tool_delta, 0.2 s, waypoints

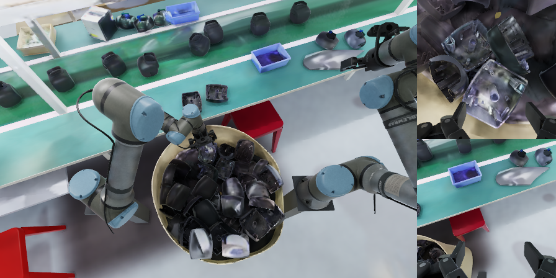R 541 673 614, 0 88 47, 100 0 1, 88. L -14 1198 528, 21 96 -17, -93 14 -35, 88. Camera 1098, 0 90 43, 100 0 0

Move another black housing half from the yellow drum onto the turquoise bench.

L499500512501501500460
